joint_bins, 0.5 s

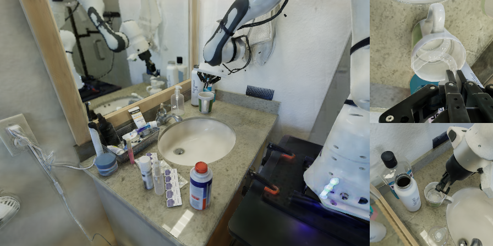R joints -8 22 -12 -121 2 166 39, 629 -240 165, 34 -18 -92, 84 50 21, 8. Camera 93 582 499, 56 -66 -51, -77 -64 -1

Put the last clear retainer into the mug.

128 127 127 127 129 129 127 1
